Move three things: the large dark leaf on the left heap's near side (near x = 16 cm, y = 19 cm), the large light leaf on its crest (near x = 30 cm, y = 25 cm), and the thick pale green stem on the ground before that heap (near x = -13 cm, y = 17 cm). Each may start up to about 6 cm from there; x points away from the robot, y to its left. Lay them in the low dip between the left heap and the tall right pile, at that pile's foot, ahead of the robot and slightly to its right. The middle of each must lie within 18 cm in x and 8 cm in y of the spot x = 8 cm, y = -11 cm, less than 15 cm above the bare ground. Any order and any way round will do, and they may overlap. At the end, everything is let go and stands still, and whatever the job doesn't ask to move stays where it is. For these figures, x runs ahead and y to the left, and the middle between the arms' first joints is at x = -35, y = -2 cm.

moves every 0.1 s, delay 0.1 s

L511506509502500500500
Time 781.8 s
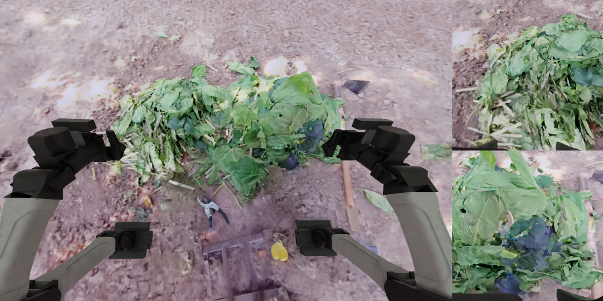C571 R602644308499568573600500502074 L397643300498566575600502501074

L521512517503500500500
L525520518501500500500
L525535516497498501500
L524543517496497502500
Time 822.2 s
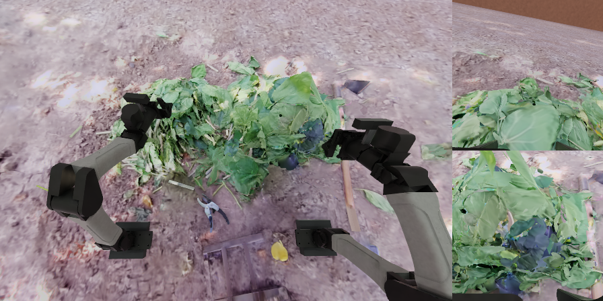C571 R602644308499568573600500502074 L426664364522519596597483481074

L502509497
L502508496
L502508496
L502508496
L502508496
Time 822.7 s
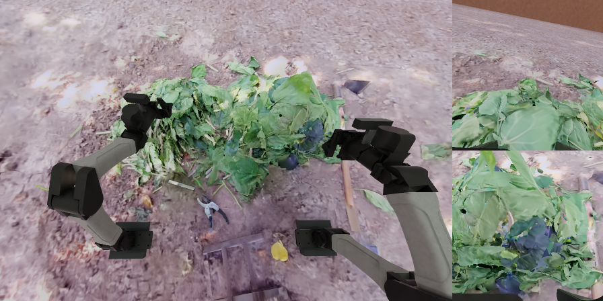C571 R602644308499568573600500502074 L426664365522518596597483481074

L502509496
L501509496
L500508496
L499507497
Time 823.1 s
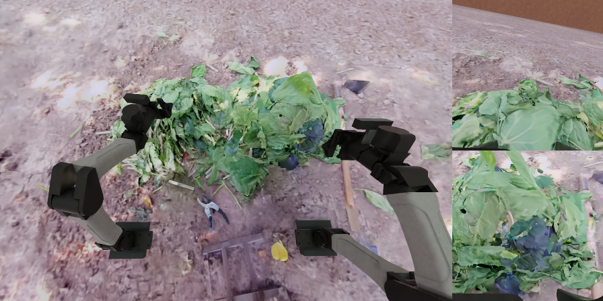C571 R602644308499568573600500502074 L426665364522518596597483481074

L499506498
L500505498
L500505498
L500505498
L500504498
L500504499
L500504499
L500504499
L500504499
L500503499
L500503499
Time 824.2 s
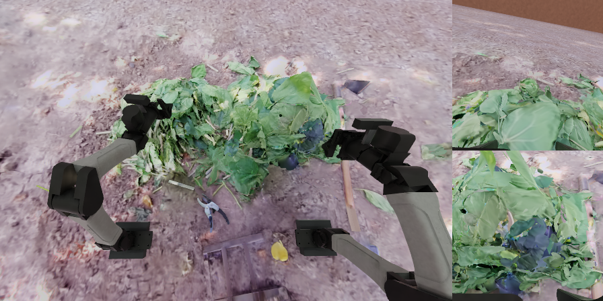C571 R602644308499568573600500502074 L426666364521518596597483482074

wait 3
L501502500
L501504500
L501504500
L501504500
L501504500
L501504500
L501504500
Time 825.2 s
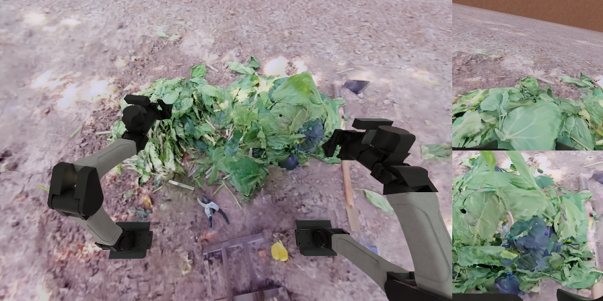C571 R602644308499568573600500502074 L426666364521518596597483482074

L501504500
L501504500
L501503500
L501503500
L501503500
L501503500
L501503500
L501503500
L501503500
L501503500
L501502500500499500495
L500502500500499500495
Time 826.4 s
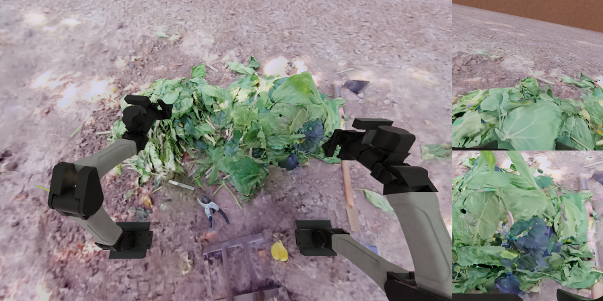C571 R602644308499568573600500502074 L426666364521518596597483482072

L501502500500500500489
L502502499499501500489
L502501499499501500489
L503501499499501500489
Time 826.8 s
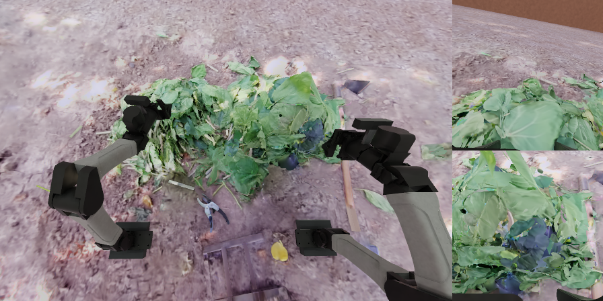C571 R602644308499568573600500502074 L425666364519518597597484484066

L503501499499502499495
L503501499499501499495
L503500499499501499495
L503500499500501499505
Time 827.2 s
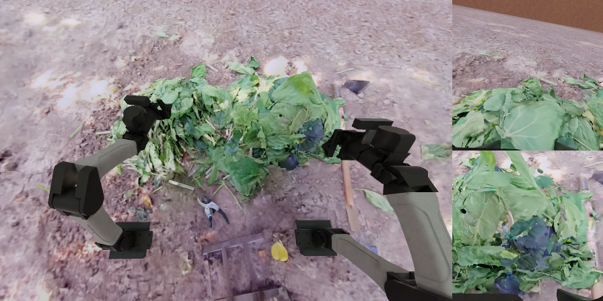C571 R602644308499568573600500502074 L425666364519518597597484484066

L503500499
L503500499
L503500499
L502500499
L502500499
L503485498
L504471496
L511456492500501500500
L518444489
L529445487506501501500
L538445486510502502500
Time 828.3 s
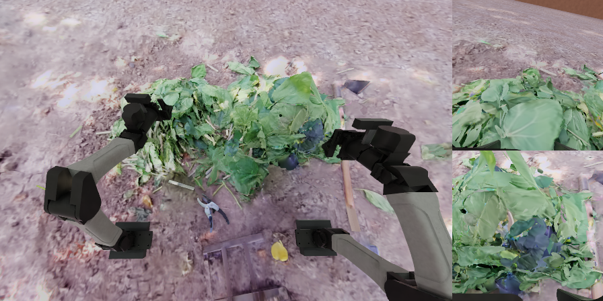C571 R602644308499568573600500502074 L428666360519529594597482486066

L542446485511501502500
L526448491511500501500
L520450492511498501500
L517451491511496502500
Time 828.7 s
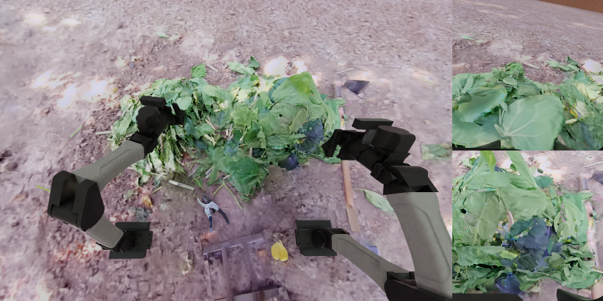C571 R602644308499568573600500502074 L444665354524531592597484480066

L525451487511496502500
L519451491512497501500
L516449492512496501500
L513448493512493501500
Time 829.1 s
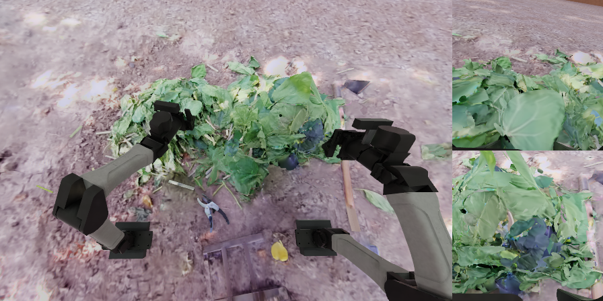C571 R602644308499568573600500502074 L458667348529534589596486475065

L514446494513492501500
L506442500515492500500
L508442500515492500500
L510443498514491500500
